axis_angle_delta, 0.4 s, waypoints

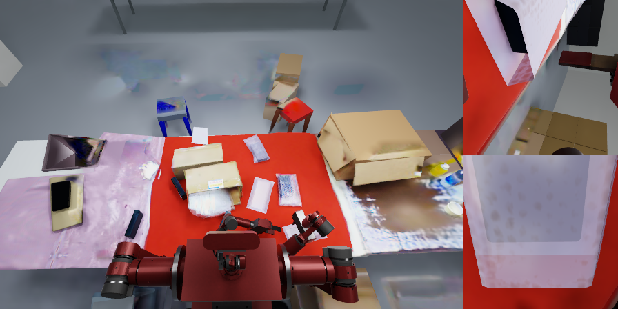R 235 -382 79, 0 1 -100, -96 -27 0, 92. L 240 -252 89, -14 -93 -34, -6 -33 94, 75. Camera -90 -1 1381, 55 0 -83, -1 -100 0

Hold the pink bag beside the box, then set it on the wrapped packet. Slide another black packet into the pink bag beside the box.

right position: 0.0 0.1 0.6; rotation: 0.06 -0.99 0.08 0.7
left position: 0.1 -0.1 0.3; rotation: -0.67 0.35 0.65 0.4; gripper: 7.4
